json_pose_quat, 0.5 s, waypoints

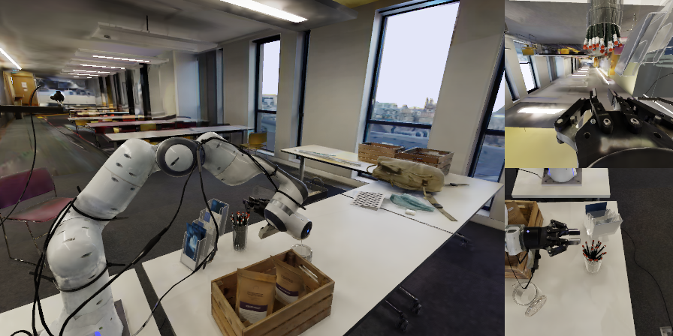R 628 125 280, -3 100 -1, -100 -3 -2, 31. Camera 35 -720 720, 57 78 -27, 81 -58 2
{"arm": {"position": [0.628, 0.125, 0.280], "rotation": [0.494, -0.517, 0.489, 0.500], "gripper": 0.031}}

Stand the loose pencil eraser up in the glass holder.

{"arm": {"position": [0.627, 0.105, 0.299], "rotation": [0.485, -0.519, 0.493, 0.503], "gripper": 0.030}}
